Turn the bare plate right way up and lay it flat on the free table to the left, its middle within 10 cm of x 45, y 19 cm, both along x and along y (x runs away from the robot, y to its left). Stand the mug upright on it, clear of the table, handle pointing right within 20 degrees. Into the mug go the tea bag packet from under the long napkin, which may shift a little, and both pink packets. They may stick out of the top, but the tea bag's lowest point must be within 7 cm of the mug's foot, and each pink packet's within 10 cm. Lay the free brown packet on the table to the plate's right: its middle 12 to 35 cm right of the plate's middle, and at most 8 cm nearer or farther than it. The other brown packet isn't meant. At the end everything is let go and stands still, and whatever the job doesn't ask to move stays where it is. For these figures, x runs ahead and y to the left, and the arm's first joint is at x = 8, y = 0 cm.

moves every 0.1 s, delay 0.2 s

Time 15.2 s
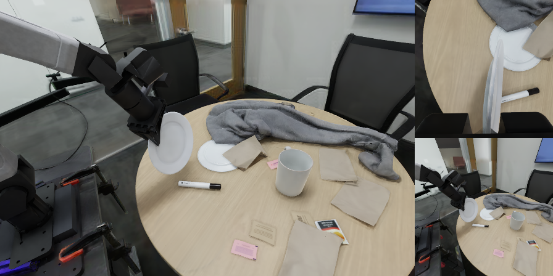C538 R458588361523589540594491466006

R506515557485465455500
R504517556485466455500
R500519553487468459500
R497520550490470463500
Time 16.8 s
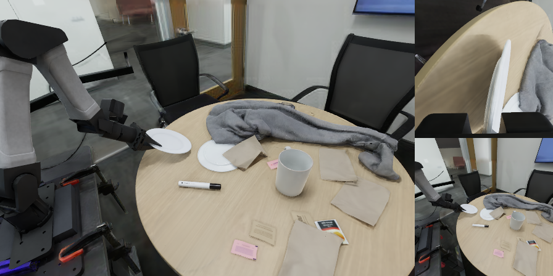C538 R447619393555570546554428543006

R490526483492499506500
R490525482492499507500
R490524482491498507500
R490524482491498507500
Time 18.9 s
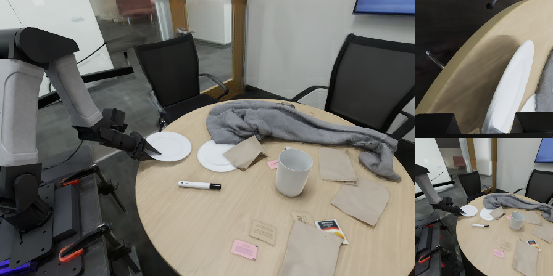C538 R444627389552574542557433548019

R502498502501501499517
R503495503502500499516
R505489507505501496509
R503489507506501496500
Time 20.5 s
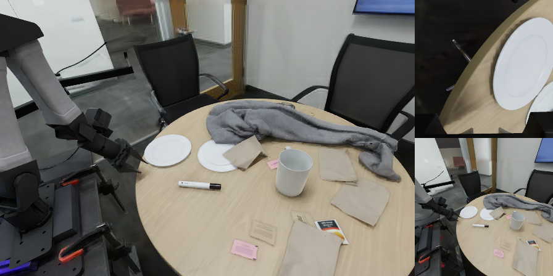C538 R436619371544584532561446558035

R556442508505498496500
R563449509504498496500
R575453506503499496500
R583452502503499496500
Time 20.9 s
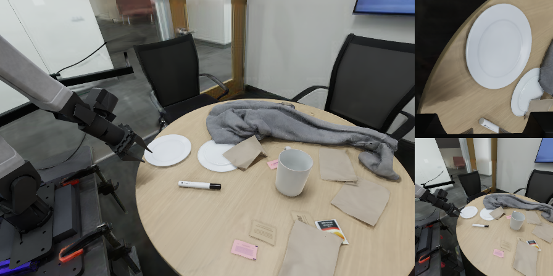C538 R446606367540586531566450556035

R592451498503499495500
R596453496502499494500
R598459493500499493500
R599463490499499493500
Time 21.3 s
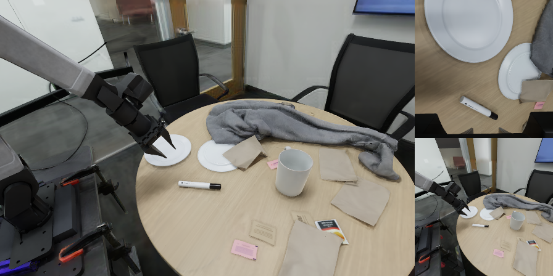C538 R468599362534590526575457551035

R601469487498499492500
R603472483498500492500
R602477481497500491500
R600481480496500491500
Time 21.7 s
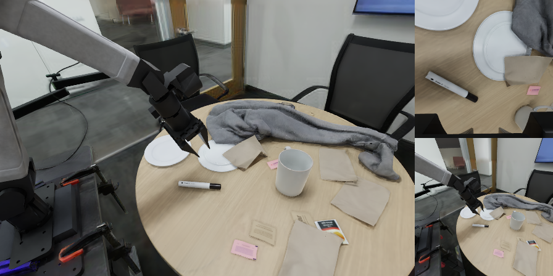C538 R493596356528593523581465547035

R594483480496500490500
R588483481496499490500
R579482482496499489500
R575479484496499488500
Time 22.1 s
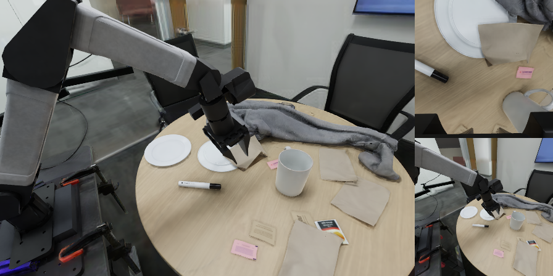C538 R518598349523595520585471544035

R565477487496499486500
R558475490496499485500
R548473492497499484500
R545471494498499482500
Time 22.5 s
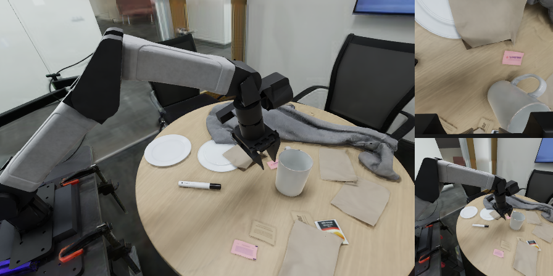C538 R534601345522596518586473542035

R539471494498499483500
R538470495498499482500
R537470496498499482500
R536470496497499482500
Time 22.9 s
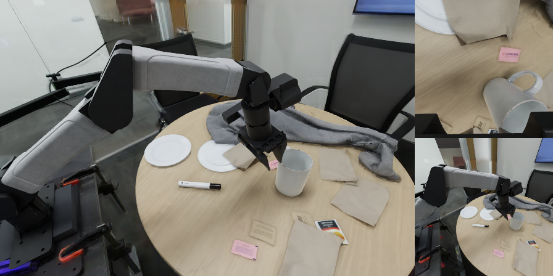C538 R537601344521596518587473542035

R536470495497499482500
R537470496498499482500
R535472496498499483500
R530478496498500485500
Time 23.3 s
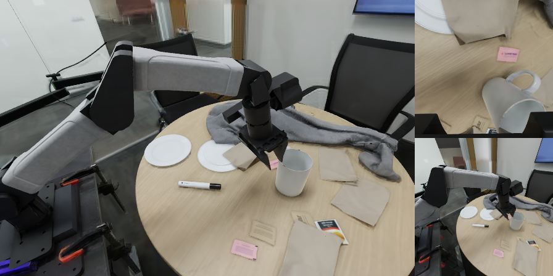C538 R538600345522596518586472543035

R523484498499500488500
R516489500500500491500
R510492503501500494500
R505495503501500497500
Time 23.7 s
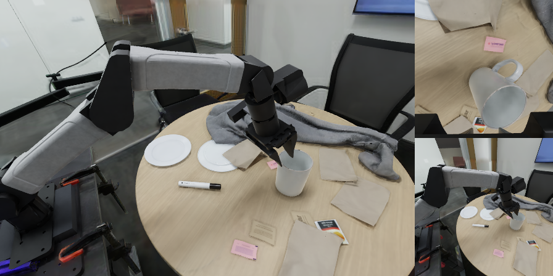C538 R544596343532594516583465544035

R500496502
R498497502
R498498501
R498498501
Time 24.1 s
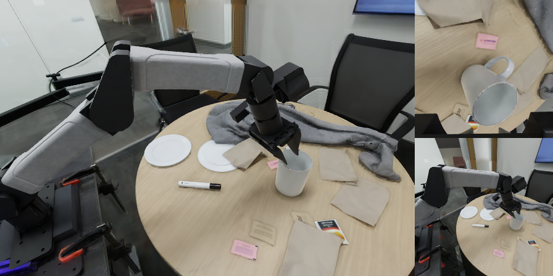C538 R547595343535592516581461544035

R498498501
R498498501
R498498501
R498498501
R498498500
R498498500
R498498500
R499498500
R499497500
R500498500
R500498501
hold
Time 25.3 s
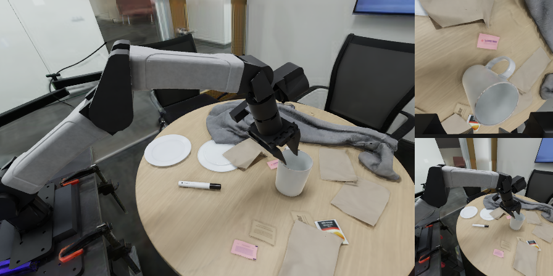C538 R546594343535592516581462544035

hold
hold
R501504499500500500511
R501508499500500501511
R501518498500500502500
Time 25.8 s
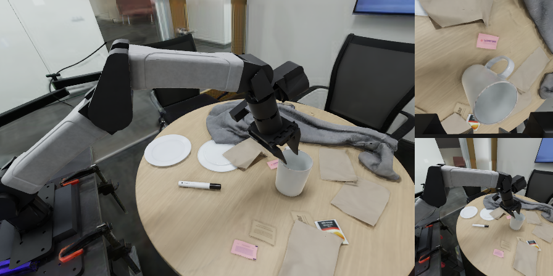C538 R547594343535592516581461544038

R500529497500500504500
R500537496499500505500
R500546496499500506500
R500547496499500506500
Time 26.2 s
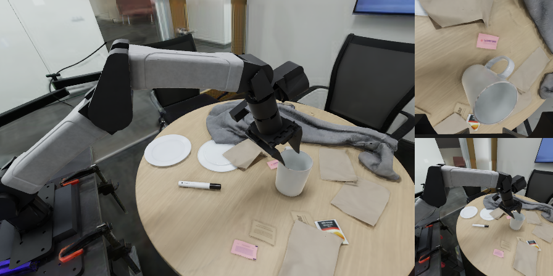C538 R546594343535592516581461544046

R501543497499500505500
R503531497500500503500
R505521498
R505517498
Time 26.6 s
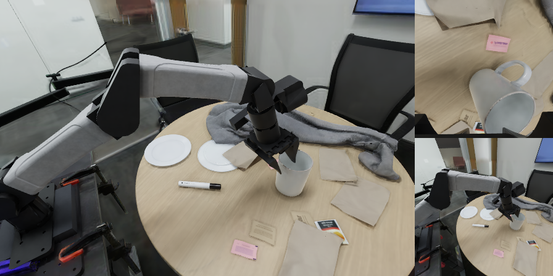C538 R545602343530594515583466544046

R504518497
R503519497
R503519497
R503518498
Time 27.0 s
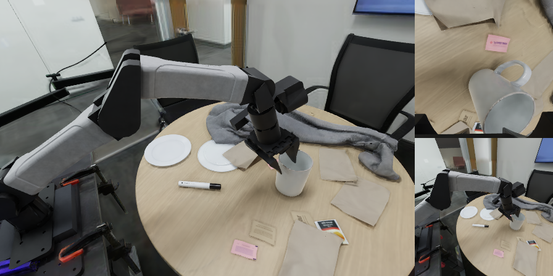C538 R546602343531594515583466544046

R502513499
R502505501
R503497503
R504495503
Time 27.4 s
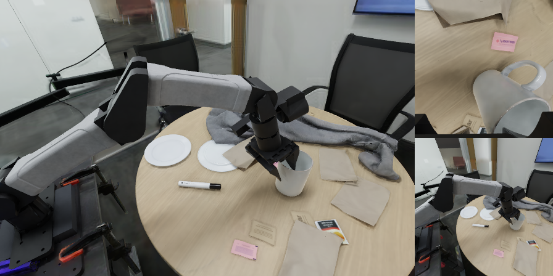C538 R545608341528595514584468544046

R502496502
hold
hold
hold
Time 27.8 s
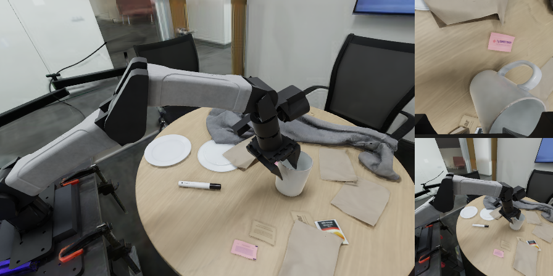C538 R547607342530594515583466544046

hold
R499500500500500501460
R499501500500500501460
R498501500500500501468
R498503500500500501489
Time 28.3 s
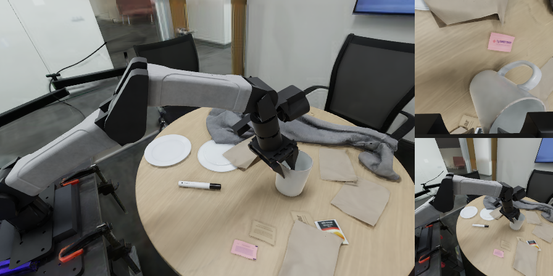C538 R547607342530594515583466544022

R500502500500500500493
R500501500500500500493
R500502500500500500493
hold
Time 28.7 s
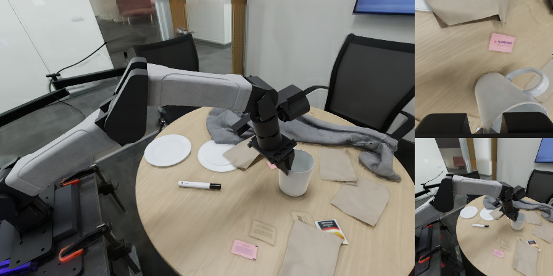C538 R546607342529594515583467544007

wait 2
R506484502501500495493
R513467504502500491493
R516451505503500488493
R519435506504500485493
R514419505504502484493
R510403505505504483493
R493404508506513486493
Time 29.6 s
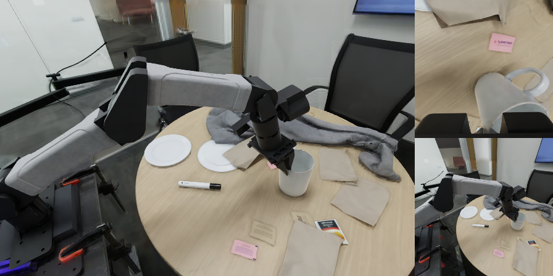C538 R546606342529594515583467544007

R478412511506522490493
R463431517507536494493
R456449526509545497493
R450469529509551500493
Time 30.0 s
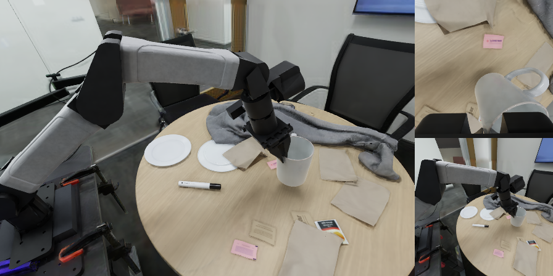C538 R540592342533593514588464532007

R447480526508553503493
R447481520506555503493
R449479516504556502493
R451475518503557500493
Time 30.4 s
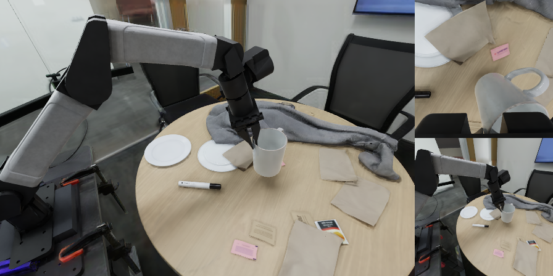C538 R523591354528596506596472492007

R453472520503557499493
R455471526503556498493
R455476531503555498493
R452484534503555500493
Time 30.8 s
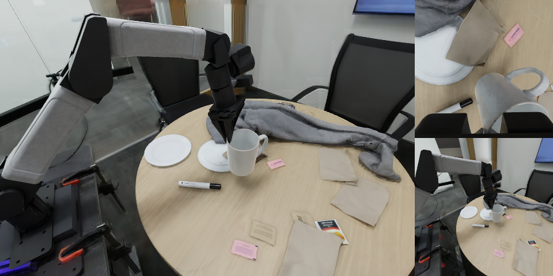C538 R507590361521598496582480446007

R449490535502555502493
R449494537502555504493
R449494540503555504493
R450490545505555503493
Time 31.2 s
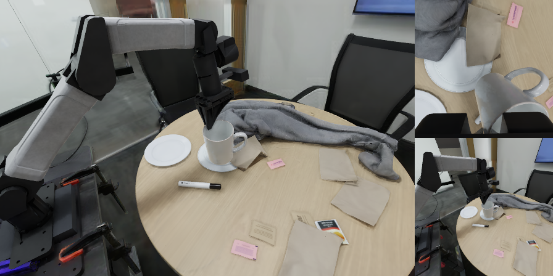C538 R493588374516598493547486413007

R450486549507554503493
R450485552508554503493
R450485554509554504494
R447496549506550506494
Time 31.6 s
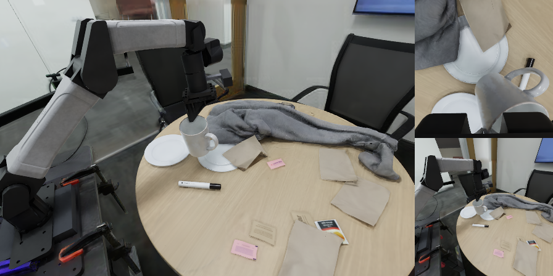C538 R479589389509599492500492400007

R447502546504547507494
R455503538502532504494
R464502531501520502494
R478499521501510500494
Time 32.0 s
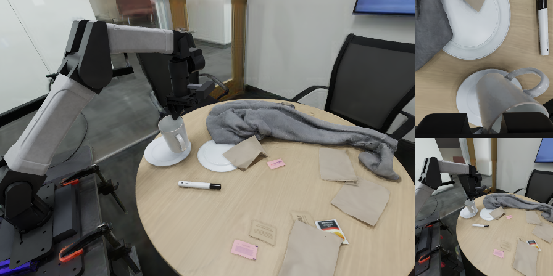C538 R462597403498600491459491409007

R485501511499505501494
R491500502498503502494
R495499496497503502494
R496495496498502501494
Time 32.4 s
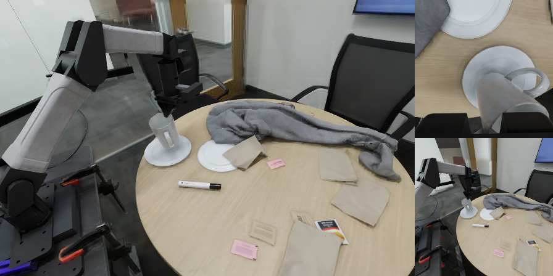C538 R454599411498600493452493413007

R496491497
R496491497
R496491497
R496491497
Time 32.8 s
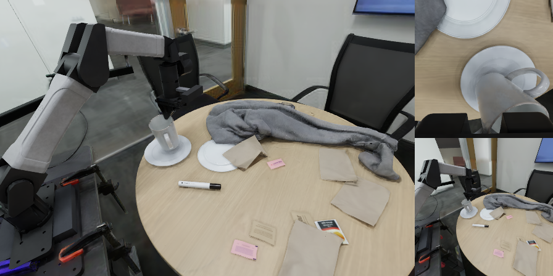C538 R454600411497600492451492413007

R497491496
R498492497
R499492499
R500492501
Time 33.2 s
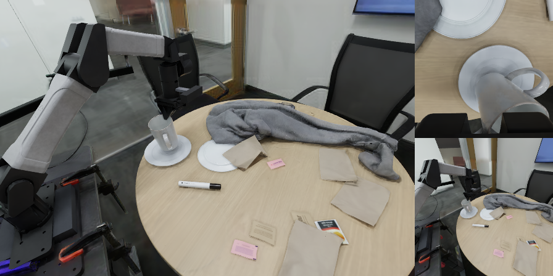C538 R454600410496599491450490414007

R501493502
R502493502
R502493503
R502494503
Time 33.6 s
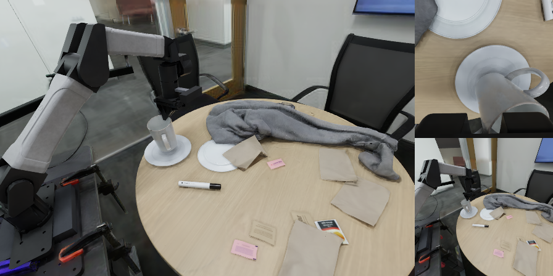C538 R453600409495599489450488414007

R501496502
R501498501
hold
hold
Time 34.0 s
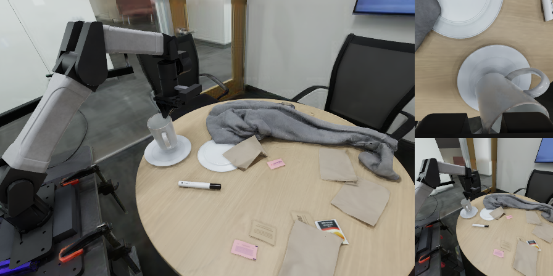C538 R453598409496599491450490414007

hold
R500503500499500501494
R499504499497500501494
R499509501496500501494
R499518502494500501494
R499529501494501502494
R497538499493500503494
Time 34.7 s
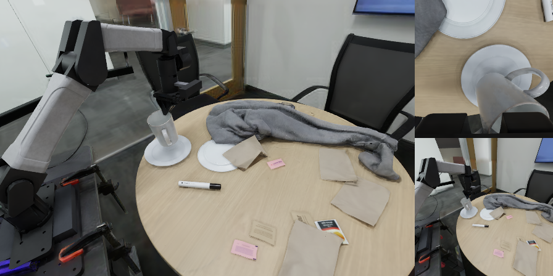C538 R454595411498600493450492414007

R494541495493500504494
R494538495494500503494
R495532496495500502494
R494530495495500502494
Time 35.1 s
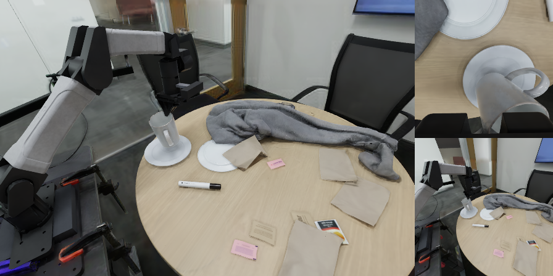C538 R455598412497600491449491414007

R495527495495500502494
R495526495495500502494
R495524495495500502494
R495524495495500502494
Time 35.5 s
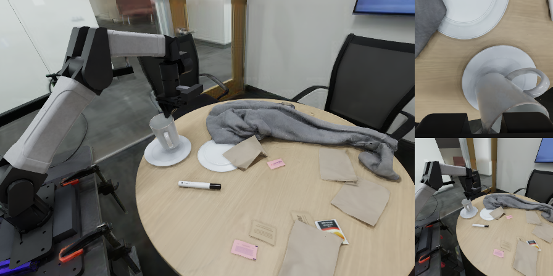C538 R455600412497600491449491414007

R495524495495499503494
R495523495495499503494
R496519495496500502494
R498509497
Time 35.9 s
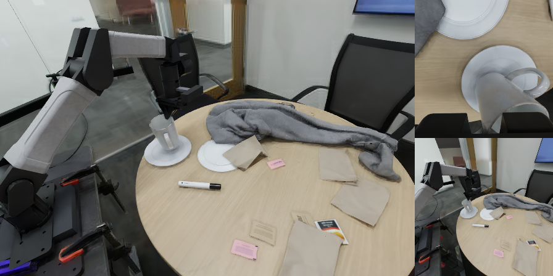C538 R454602411497599489449489415007

R499502498
hold
hold
hold
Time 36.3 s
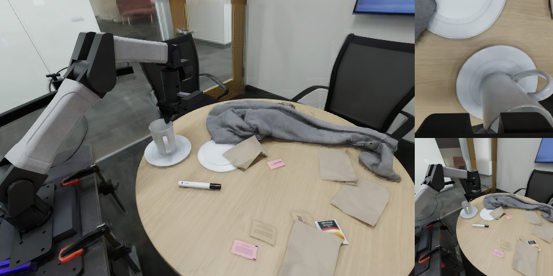C538 R454605411495599487449487415005

hold
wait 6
R499500499499500501536
R499500499499500501536
R501487503502500499530
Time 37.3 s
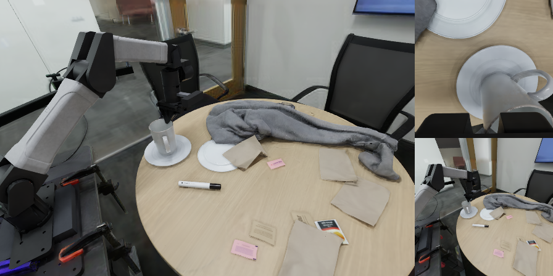C538 R453605411495599487449487415007

R505475508507500496508
R508461512511499494500
R510448516514499492500
R514435519518498488500
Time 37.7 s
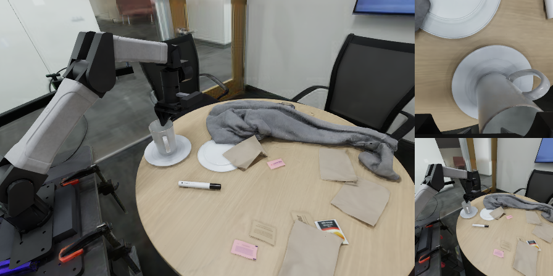C538 R452605409494599485449484415040

R514431517520497486500
R527438500517493482500
R542446485513489478500
R562462469507486473500
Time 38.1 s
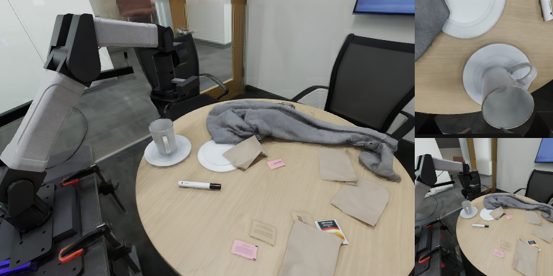C538 R453590410501600496450497414040

R581473456502486470500
R592480449499487468500
R594482450498486467500
R591483453499485467500
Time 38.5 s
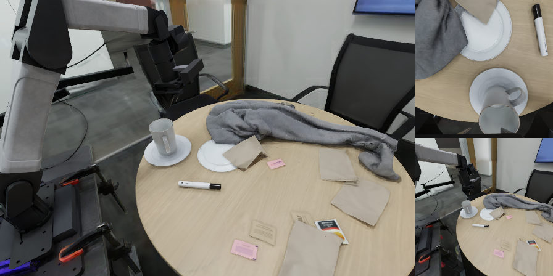C538 R466582399519598500460508409040

R590483455499485467500
R587490457498485469500
R586497457497486470500
R582501459497487472500
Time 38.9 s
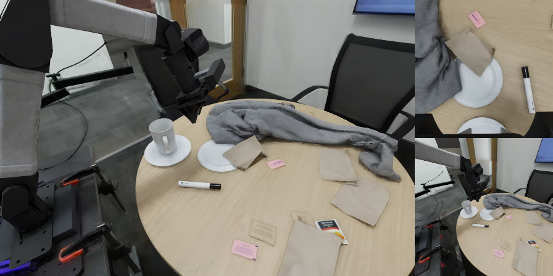C538 R488585380540591498472510404040

R579501459497487473500
R579497461498487472500
R579496461497487471500
R578500460497486472500
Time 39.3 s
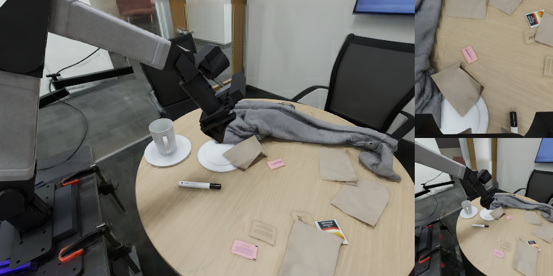C538 R507592363556583498483509402040

R577504459496486473500
R577508456495485474500
R576509453494485474500
R573511452494486475500
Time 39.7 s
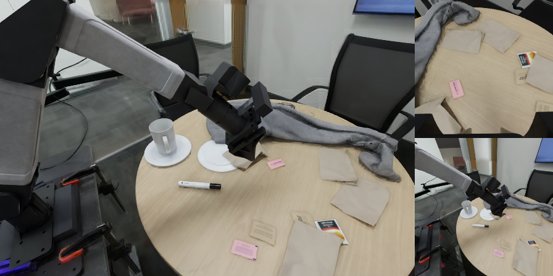C538 R526596347572569500494507400040

R571512451494487476500
R568512456496489480500
R566511460497491482500
R557508468499494486500
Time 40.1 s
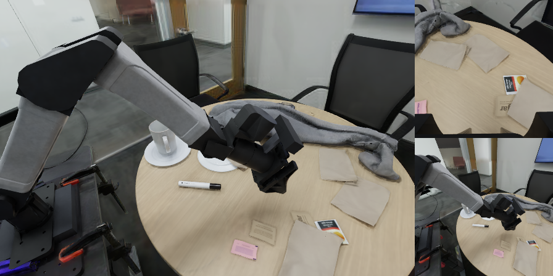C538 R543609329580560503503502400040

R548510474499496489500
R536505482500497492500
R528501487500498493500
R520495492500498494500
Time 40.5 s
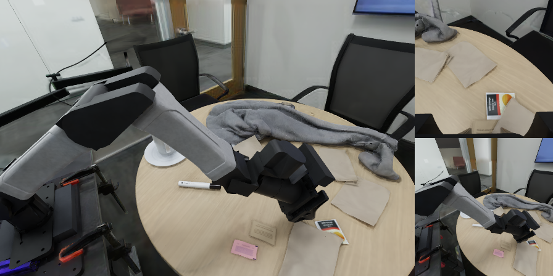C538 R556618318584554505505500400040

R517490494499498494500
R514489494499498494500
R513490494499498494500
R513490494499499495500
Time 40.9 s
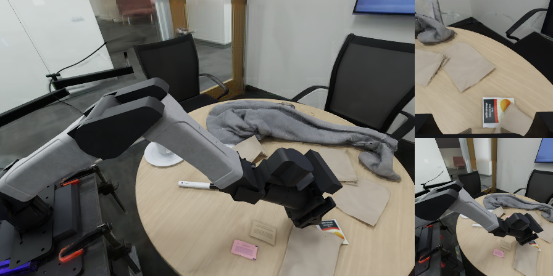C538 R559620317585553505506501400040

R513490494499499495500
R511491494499499495500
R507494495500499496500
R503497497
